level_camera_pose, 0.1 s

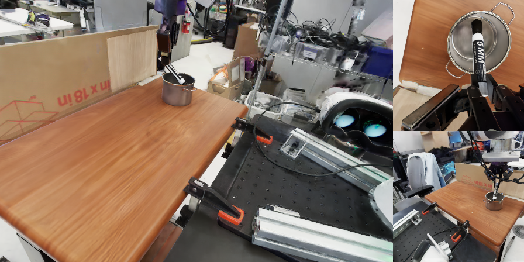R -54 200 629, -1 100 0, -14 0 -99, 15. Camera 315, 8 56 83, 99 -15 0
R486550407499600500486500401015

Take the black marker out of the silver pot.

R486537404505600494474496404000
